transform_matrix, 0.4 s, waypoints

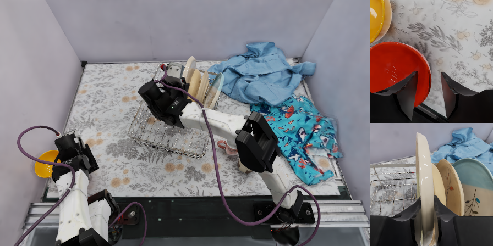R 423 34 216, 90 -42 -9, -41 -91 10, 13. L 154 413 58, 42 39 -82, 53 -84 -13, 36. Camera -128 22 849, 52 2 -86, 0 -100 -2
right matrix: 0.125 -0.411 0.903 0.423 0.050 -0.907 -0.419 0.034 0.991 0.098 -0.093 0.216; gripper: 0.013
left matrix: 0.737 0.530 0.419 0.154 0.380 -0.838 0.391 0.413 0.559 -0.129 -0.819 0.058; gripper: 0.036

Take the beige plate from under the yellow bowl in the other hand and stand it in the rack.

right matrix: 0.131 -0.399 0.908 0.425 0.020 -0.914 -0.404 0.038 0.991 0.071 -0.112 0.184; gripper: 0.000
left matrix: 0.749 0.513 0.420 0.155 0.363 -0.847 0.389 0.414 0.555 -0.139 -0.820 0.045
